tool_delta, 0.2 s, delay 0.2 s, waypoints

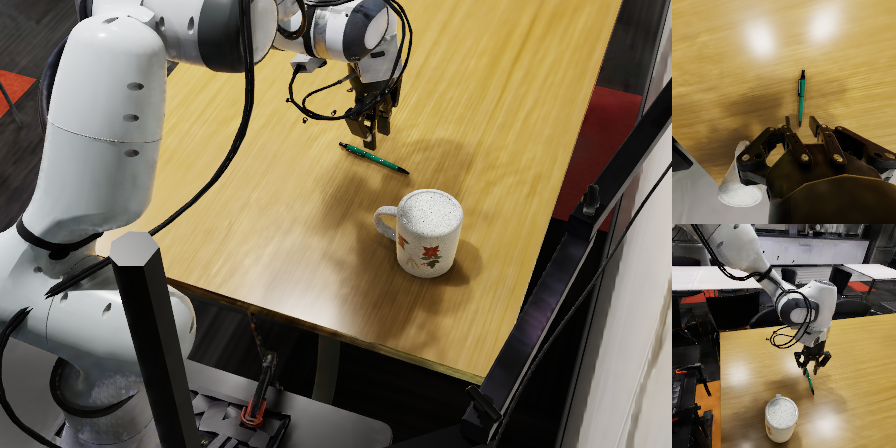R 64 1045 1158, 8 100 -4, 55 -1 83, 40. Camera 1120, 0 74 68, 100 0 0

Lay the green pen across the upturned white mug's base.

R508511503501509498501
